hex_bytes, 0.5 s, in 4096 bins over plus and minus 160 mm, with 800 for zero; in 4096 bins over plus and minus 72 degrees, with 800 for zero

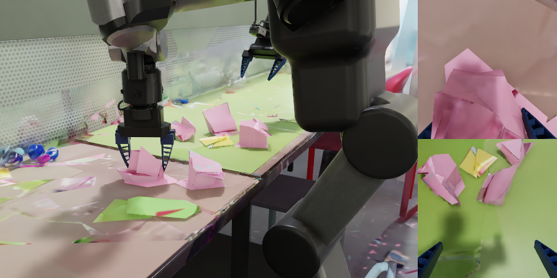R 157 206 1388, -38 79 -49, -78 1 62, 101. L -145 351 922, 1 100 0, 100 -1 -7, 75. Camera 373, 0 29 96, 100 0 0

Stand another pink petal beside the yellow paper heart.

80080080080080080000E8808406BF8017FD7FD550
